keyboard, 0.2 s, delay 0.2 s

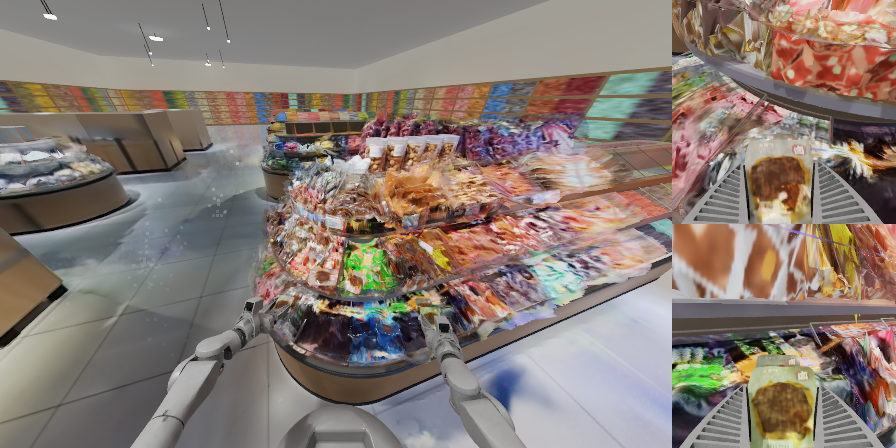R 412 764 451, 26 47 85, 96 -23 -16, 66. L -238 750 496, 28 53 80, 96 -11 -26, 64. Base. Camera 1551, 0 55 84, 100 -1 0

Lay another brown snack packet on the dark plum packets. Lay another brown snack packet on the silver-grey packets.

R> d3 f6 w8 x2 L> d1 f9 w8 x1
